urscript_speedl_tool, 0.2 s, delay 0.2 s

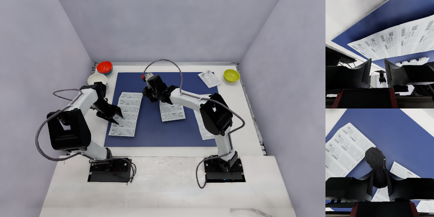R -67 760 507, -43 69 58, 78 -3 62, 36. L -260 769 350, 15 99 -6, 43 -1 90, 42. Camera 851, 0 88 48, 100 0 0

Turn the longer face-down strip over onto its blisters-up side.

speedl(in_tool([-0.199, 0.031, -0.243, -0.17, -0.13, 0.14]), a=5) # right
rq_move(185) # right
speedl(in_tool([-0.042, 0.124, -0.023, 0.30, 0.90, 1.09]), a=5) # left
rq_move(153) # left
